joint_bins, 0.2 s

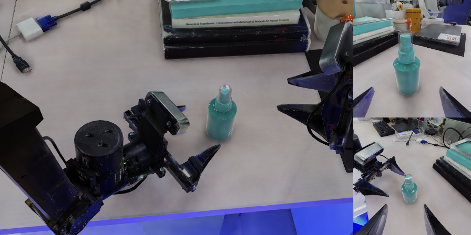R joints 0 71 38 -10 -54 -37, 291 -168 154, 41 80 -43, 88 -47 -2, 49. L joints -42 120 30 81 15 4, 306 -36 59, 54 -82 -18, -84 -55 1, 88. Camera -39 19 617, 55 -4 -83, -7 -100 0

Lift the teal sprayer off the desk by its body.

139 132 129 140 136 139 139 123 142 152 119 123 127 255
